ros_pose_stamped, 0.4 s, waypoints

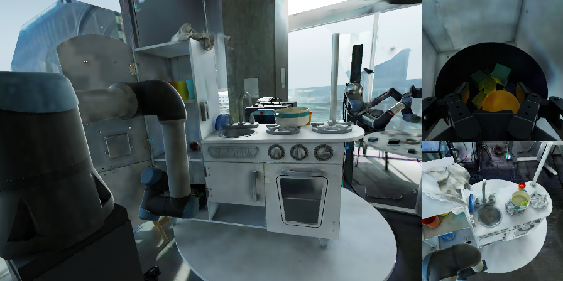R 579 292 162, 77 6 -64, 8 -100 0, 66. Camera -83 -371 646, 77 59 -24, 58 -81 -10
pose: {position: {x: 0.5792, y: 0.2924, z: 0.1617}, orientation: {x: -0.904, y: -0.034, z: -0.425, w: 0.017}}
gripper: {position: 0.0658}

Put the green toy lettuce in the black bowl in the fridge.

pose: {position: {x: 0.5447, y: 0.2892, z: 0.1855}, orientation: {x: -0.875, y: -0.044, z: -0.482, w: 0.028}}
